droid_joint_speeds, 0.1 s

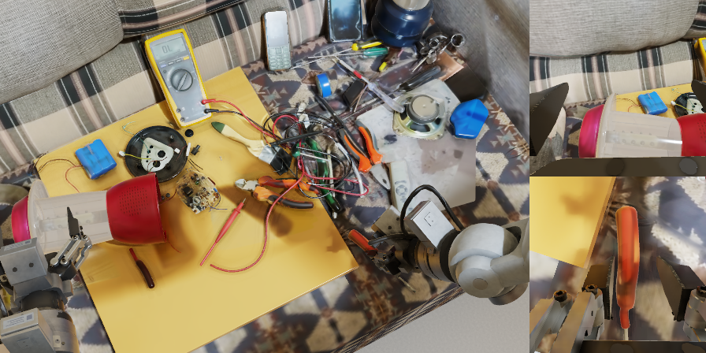R joints -13 20 -82 110 81 -4 30, 321 -270 11, 44 15 -89, 31 -95 0, 37. L joints 76 -80 -30 -115 -5 25 5, 534 215 238, 94 -13 -30, -15 -99 -2, 98. Camera 123 51 1076, 35 -18 -92, -45 -89 0

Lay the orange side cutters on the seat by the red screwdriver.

[0.33, -0.12, 0.16, 0.26, 0.12, -0.49, 0.00, 0.60, 0.00, 0.00, 0.00, 0.00, 0.00, 0.00, 0.00, 0.00]
